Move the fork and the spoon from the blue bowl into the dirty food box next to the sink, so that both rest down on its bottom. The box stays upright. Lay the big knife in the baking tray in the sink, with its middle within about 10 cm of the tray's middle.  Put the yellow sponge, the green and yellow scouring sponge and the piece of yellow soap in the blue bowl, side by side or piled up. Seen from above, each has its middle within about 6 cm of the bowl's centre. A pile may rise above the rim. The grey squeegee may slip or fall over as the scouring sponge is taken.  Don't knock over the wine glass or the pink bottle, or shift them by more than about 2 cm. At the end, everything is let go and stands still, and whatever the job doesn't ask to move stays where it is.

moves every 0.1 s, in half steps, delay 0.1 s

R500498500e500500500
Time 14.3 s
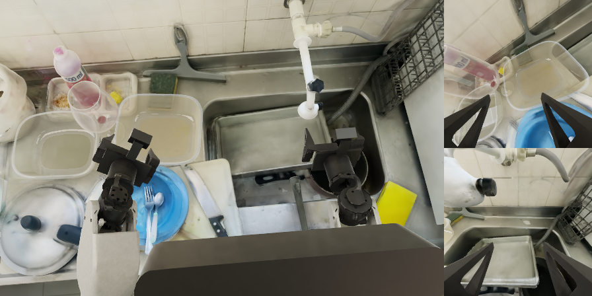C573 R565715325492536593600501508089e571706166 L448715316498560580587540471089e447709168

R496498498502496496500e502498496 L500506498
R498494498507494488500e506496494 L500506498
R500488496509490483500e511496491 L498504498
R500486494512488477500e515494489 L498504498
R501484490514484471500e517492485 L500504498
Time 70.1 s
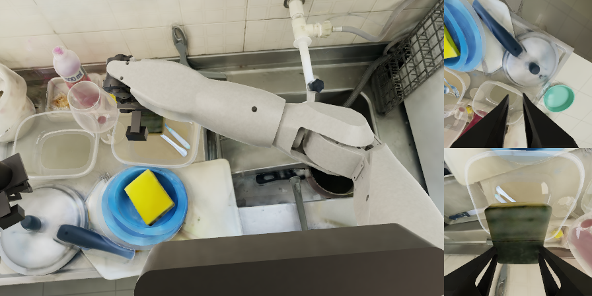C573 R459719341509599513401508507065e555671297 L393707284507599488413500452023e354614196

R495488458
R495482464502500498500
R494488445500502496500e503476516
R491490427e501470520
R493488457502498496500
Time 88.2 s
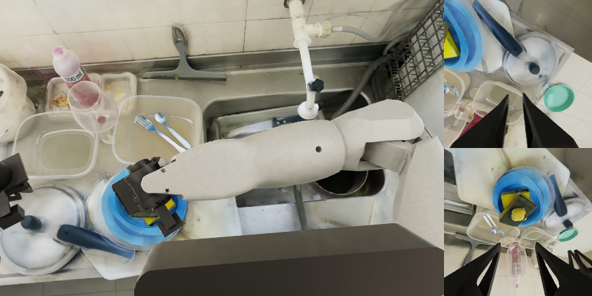C573 R460698286474595518418488444062e578668299 L393707284507599488413500452024e354614196

hold
hold
hold
hold
hold
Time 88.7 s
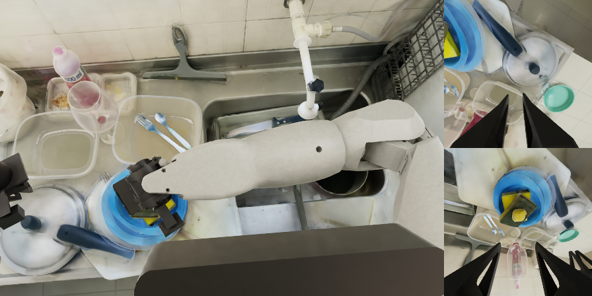C573 R460698286474595518418488444062e578668299 L393707284507599488413500452024e354614196

hold
hold
hold
hold
hold
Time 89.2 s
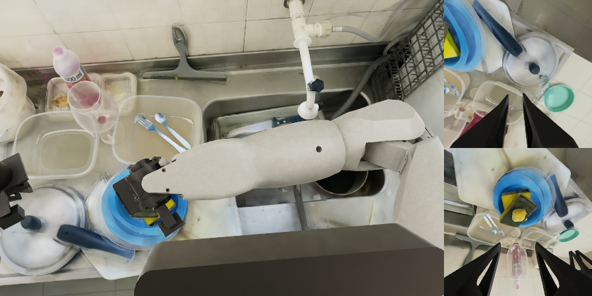C573 R460698286474595518418488444062e578668299 L393707284507599488413500452024e354614196

hold
hold
hold
hold
hold
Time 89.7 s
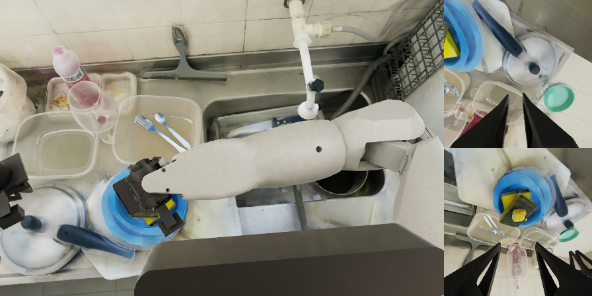C573 R460698286474595518418488444062e578668299 L393707284507599488413500452024e354614196

done
